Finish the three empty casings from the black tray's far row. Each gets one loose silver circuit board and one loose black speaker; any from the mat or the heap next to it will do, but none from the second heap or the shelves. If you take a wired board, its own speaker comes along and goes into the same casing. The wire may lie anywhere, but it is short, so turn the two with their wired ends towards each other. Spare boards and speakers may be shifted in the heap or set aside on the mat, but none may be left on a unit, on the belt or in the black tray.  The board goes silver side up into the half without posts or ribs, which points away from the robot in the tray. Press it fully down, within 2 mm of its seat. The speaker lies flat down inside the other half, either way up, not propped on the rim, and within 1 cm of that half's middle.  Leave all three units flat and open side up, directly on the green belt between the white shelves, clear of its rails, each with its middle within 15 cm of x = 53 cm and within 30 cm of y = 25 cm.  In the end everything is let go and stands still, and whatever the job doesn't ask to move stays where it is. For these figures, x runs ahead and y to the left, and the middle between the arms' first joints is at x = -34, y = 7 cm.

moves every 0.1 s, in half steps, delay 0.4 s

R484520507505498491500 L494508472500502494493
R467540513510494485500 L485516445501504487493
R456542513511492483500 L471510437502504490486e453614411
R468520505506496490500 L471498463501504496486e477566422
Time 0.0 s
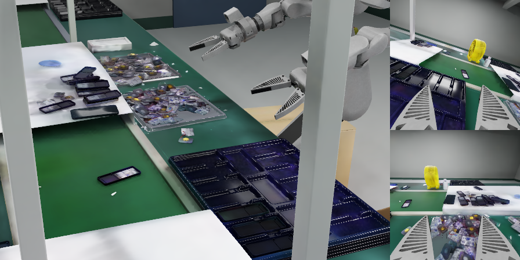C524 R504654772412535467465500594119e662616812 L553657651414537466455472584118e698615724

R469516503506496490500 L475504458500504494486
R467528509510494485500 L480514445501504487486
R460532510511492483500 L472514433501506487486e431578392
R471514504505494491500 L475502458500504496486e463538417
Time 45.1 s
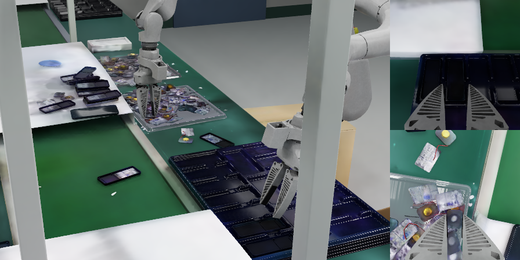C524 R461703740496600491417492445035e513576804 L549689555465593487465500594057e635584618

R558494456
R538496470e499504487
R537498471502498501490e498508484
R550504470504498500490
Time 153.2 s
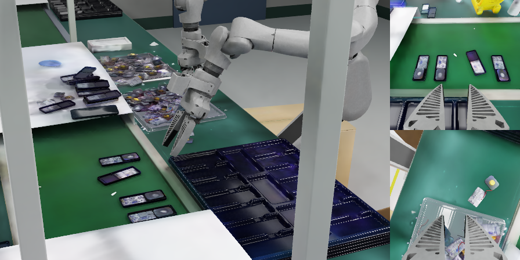C524 R504686741506600495424501435049e517573820 L485682626453587482465500594060e603592622

hold
hold
hold
hold
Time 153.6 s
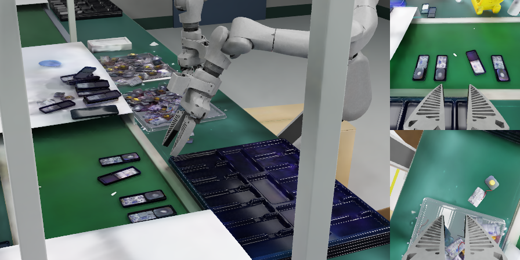C524 R504686741506600495424501435049e517573820 L485682626453587482465500594060e603592622

hold
hold
hold
hold
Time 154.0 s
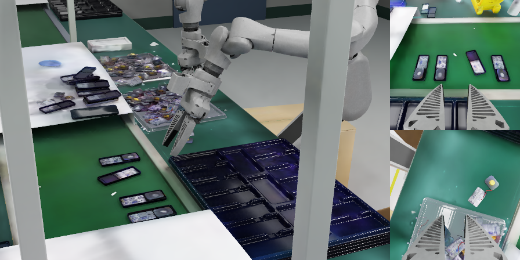C524 R504686741506600495424501435049e517573820 L485682626453587482465500594060e603592622

done
